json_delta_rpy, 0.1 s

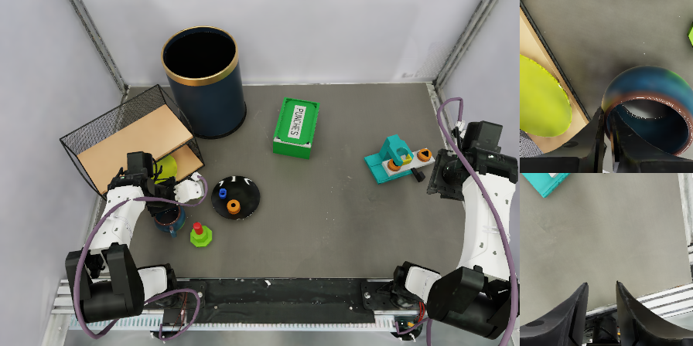R 222 -384 187, 41 -14 -90, -34 -94 -1, 30. L 242 325 72, 32 -26 -91, -93 -26 -25, 7. Camera -157 31 965, 48 3 -87, 1 -100 -3

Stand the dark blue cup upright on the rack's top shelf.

{"right": {"grip": 0.35}, "left": {"position": {"x": 0.1, "y": 0.5, "z": -0.1}, "grip": 0.00}}
